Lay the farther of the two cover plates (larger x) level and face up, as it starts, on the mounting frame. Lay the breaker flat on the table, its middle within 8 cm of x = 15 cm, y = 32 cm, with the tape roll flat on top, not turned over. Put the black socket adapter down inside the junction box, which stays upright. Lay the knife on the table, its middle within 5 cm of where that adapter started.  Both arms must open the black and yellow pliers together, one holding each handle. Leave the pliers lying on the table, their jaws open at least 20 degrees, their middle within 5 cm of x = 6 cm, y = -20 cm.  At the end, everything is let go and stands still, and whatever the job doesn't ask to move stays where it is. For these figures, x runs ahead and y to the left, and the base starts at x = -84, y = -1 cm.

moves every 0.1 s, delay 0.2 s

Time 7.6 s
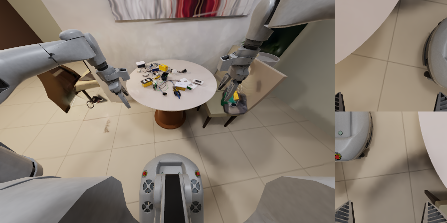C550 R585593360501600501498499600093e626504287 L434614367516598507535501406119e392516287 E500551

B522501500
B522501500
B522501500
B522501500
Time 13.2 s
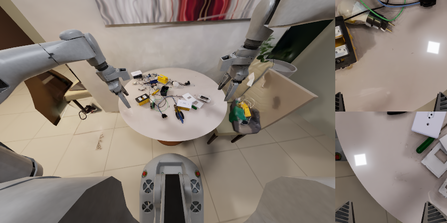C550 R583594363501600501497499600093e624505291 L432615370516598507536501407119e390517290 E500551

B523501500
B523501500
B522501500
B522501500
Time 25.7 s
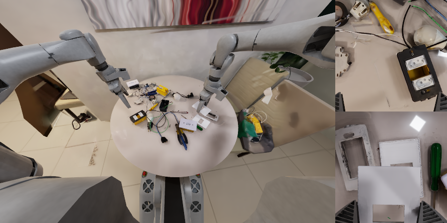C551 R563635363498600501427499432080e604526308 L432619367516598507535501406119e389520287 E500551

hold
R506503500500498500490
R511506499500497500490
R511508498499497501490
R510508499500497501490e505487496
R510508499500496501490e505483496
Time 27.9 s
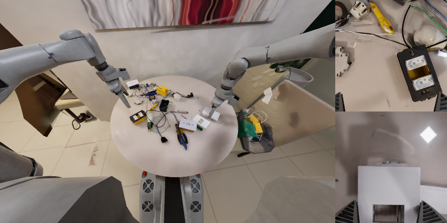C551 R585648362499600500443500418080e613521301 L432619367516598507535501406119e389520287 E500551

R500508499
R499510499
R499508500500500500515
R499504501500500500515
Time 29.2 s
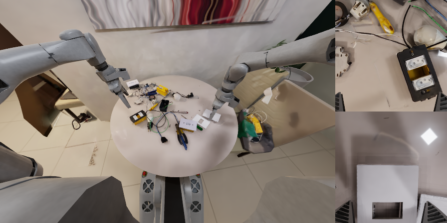C551 R587652361499600500446499416093e613523300 L432619367516598507535501406119e389520287 E500551

R497471513502495498481
R500489506501498499505
R503498500
R503499500
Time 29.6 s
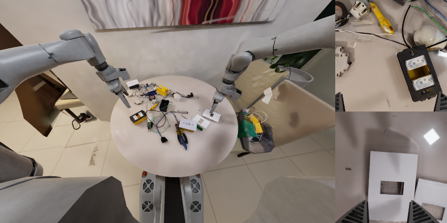C551 R584640364499600501450501413054e613516300 L432619367516598507535501406119e389520287 E500551

R503500501
R503500501
R502500500
hold
hold
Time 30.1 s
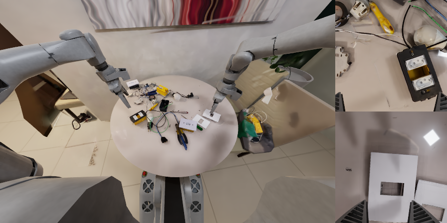C551 R584639364499600501451501413055e613516300 L432619367516598507535501406119e389520287 E500551

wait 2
R499501509502498499500e497500503
R497501531506491497500e489500510
R490500559511482495500e479500519
R477499575513474493500e469501525
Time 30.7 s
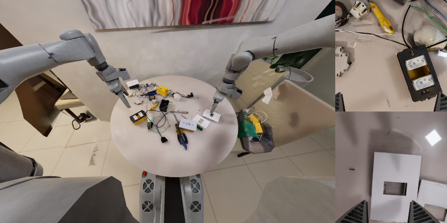C551 R585639368501600504453504412055e611516301 L432619367516598507535501406119e389520287 E500551

R462498581513467492500e460504528
R447498575511462491500e456506528
R438499561509462490500e455508524
R436501543506465491500e458509520
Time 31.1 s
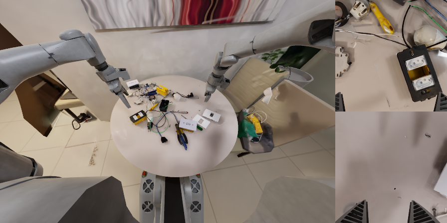C551 R579637394506598521484522404055e602516309 L432619367516598507535501406119e389520287 E500551

R445503526503471492500e466508514
R463503513501481495500e477506508
R482504503500492498500e489504504
R495503499
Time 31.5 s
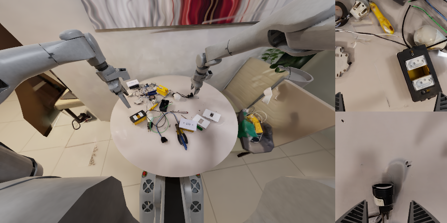C551 R555636415505594534535531412055e586518316 L432619367516598507535501406119e389520287 E500551

R498503499
R498502499
R498502499
R498502499
R498502499
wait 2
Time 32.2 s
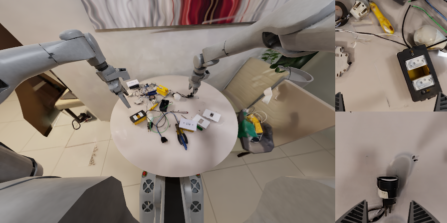C551 R553637416504594535540530413055e584519317 L432619367516598507535501406119e389520287 E500551

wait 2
R500505503
R500511505
R498514506
R497515506
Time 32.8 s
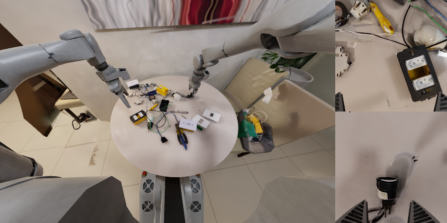C551 R553637416505594535539530413055e584520317 L432619367516598507535501406119e389520287 E500551

R498515506
R498514505
R498514504
R498515504
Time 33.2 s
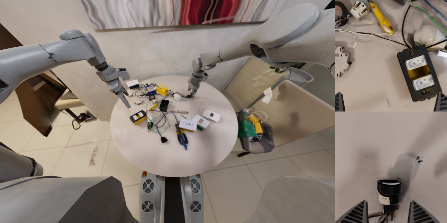C551 R553643419505594535539530413055e581526318 L432619367516598507535501406119e389520287 E500551

R499516504
R499511502
R499511502
R499512504
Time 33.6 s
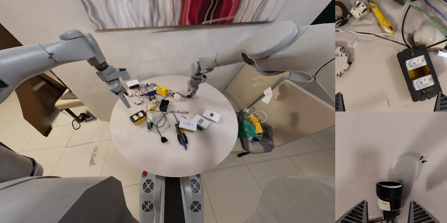C551 R553648421505594535539530413055e579532318 L432619367516598507535501406119e389520287 E500551

R499515504
R498512502
R498508500
R498504501
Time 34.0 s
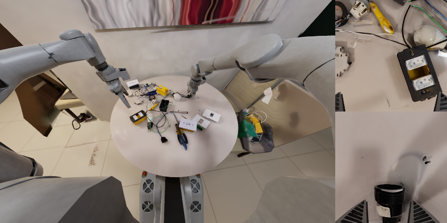C551 R554653423505594535539530413055e576539318 L432619367516598507535501406119e389520287 E500551

R499502501500499500460
R498501500500499500460
R499500500500499500463
R499500500500499500464
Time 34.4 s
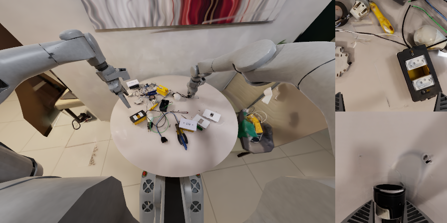C551 R554654423505594535540530413037e575541318 L432619367516598507535501406119e389520287 E500551

R499500500500500500464
R499500500500500501464
R499483500
R499466500
R495450499500498499490
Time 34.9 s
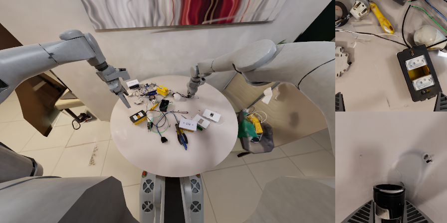C551 R553654423504594535541530414037e575539318 L432619367516598507535501406119e389520287 E500551

R491445496499495498490
R494464499500496499490
R500484503
R502497501
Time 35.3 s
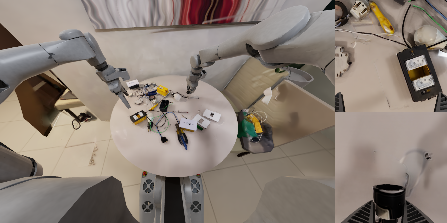C551 R549638421504594533545528415037e578527319 L432619367516598507535501406119e389520287 E500551

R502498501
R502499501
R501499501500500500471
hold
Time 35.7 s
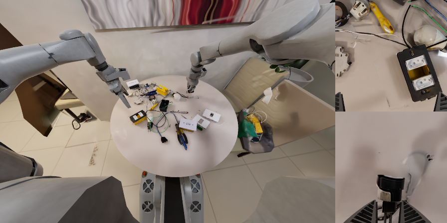C551 R549636421504594534545529416029e579524319 L432619367516598507535501406119e389520287 E500551

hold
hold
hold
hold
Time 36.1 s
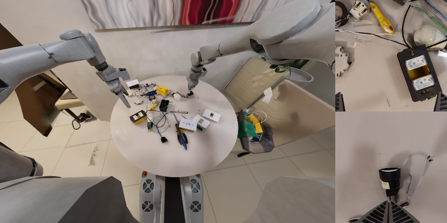C551 R550636421504594534545529416000e579524319 L432619367516598507535501406119e389520287 E500551

hold
B507501500
B512501500
B517501500
B520501500
B522501500
B523501500
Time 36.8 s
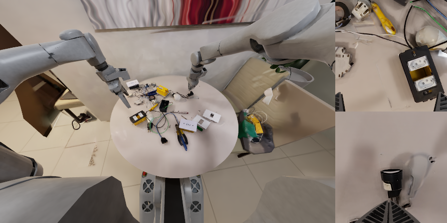C551 R550636422504594534545529416000e579524319 L432619368516598507535501406119e389520287 E500551

B523501500
B523501500
B518501500
B512501500
